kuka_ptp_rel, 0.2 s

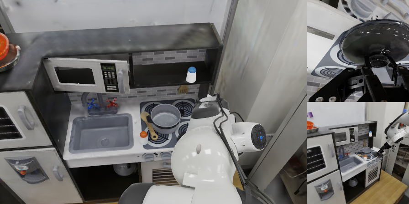R joints -10 34 -19 -106 77 139 -114, 663 -255 36, 57 28 -77, -45 89 -1, 31. Camera 142 0 858, 66 -13 -74, -18 -98 0

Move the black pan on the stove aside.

PTP_REL {A1 0.06, A2 0.06, A3 -0.14, A4 0.04, A5 -0.03, A6 -0.13, A7 0.05}
GRIP(5.2)
